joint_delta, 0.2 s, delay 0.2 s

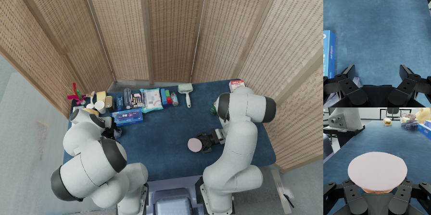R joints 0 28 -17 -151 64 103 132, 252 -155 40, -19 91 -37, 98 20 1, 62. L joints 17 -17 13 -162 -26 128 89, 292 327 150, -2 -47 -88, -100 -6 5, 81. Camera -147 45 1253, 50 1 -87, -3 -100 -3

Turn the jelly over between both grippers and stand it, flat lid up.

R499539510523515504492460 L567504540486568565513491
